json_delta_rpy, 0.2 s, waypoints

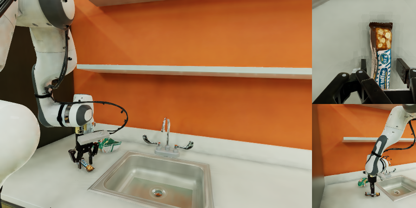R 480 175 128, -1 0 -100, -92 40 0, 51. Camera -97 -334 550, 95 26 -16, 27 -96 4

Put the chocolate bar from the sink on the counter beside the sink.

{"arm": {"position": {"x": -1.5, "y": -0.6, "z": 9.4}, "rotation": {"roll": 0.1, "pitch": 0.0, "yaw": 0.1}, "grip": 1.00}}
